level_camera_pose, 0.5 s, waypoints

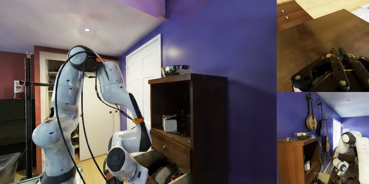R -13 482 599, 19 73 65, -42 -54 73, 12. Camera 511, 0 0 100, 100 1 0
R497620400519573565458446573012

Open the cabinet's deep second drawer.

R493621398517575564458447574000
